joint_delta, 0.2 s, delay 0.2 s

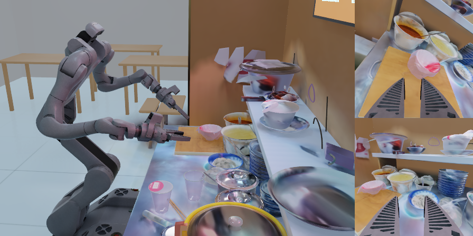R joints -78 -19 25 -129 17 -28 41, 515 -232 197, 82 50 -28, 52 -85 0, 65. L joints 78 31 -20 -134 -84 51 29, 486 246 122, 75 -26 -61, 4 -90 44, 41. Camera 656 -1757 849, -11 93 -34, 99 11 0

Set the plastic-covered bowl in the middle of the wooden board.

R500499501500503500502501 L356555520635363575537501
